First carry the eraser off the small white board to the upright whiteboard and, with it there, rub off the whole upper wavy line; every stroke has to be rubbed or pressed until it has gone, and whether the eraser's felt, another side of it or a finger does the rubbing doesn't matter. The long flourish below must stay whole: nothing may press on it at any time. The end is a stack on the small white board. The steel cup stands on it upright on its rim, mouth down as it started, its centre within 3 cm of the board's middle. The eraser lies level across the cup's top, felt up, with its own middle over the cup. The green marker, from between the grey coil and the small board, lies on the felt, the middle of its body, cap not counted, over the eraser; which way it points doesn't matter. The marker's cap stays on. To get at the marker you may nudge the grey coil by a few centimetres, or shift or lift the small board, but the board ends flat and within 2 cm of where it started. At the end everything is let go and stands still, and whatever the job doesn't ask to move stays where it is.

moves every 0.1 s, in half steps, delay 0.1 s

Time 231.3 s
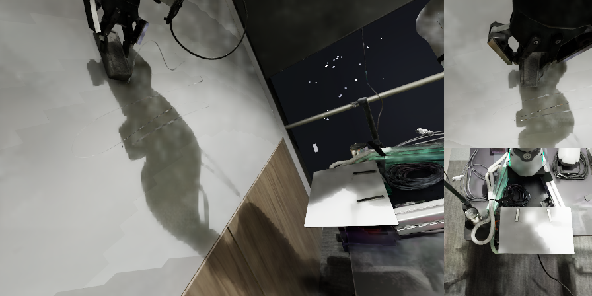C510 R456435375424559528452479415050e619427346

R528500583
R533500587
R532500589
R533502587
R500500500500500500490
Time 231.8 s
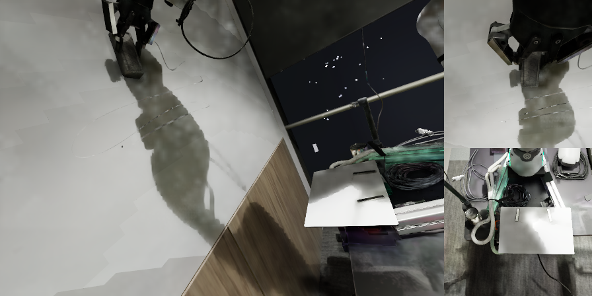C510 R461434384425559528452479415050e623427346

R500500500
R491500485
R489500485
R489500485
R502502501
R514504519
R526504537502498501490
R537504552
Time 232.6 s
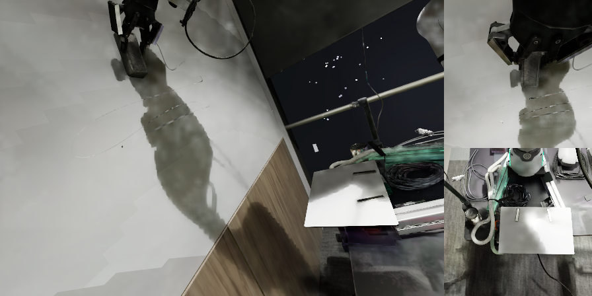C510 R463434387425559528451479415050e624427346

R539504562
R540504566
R535504562
R531502561
R500500500500500500490
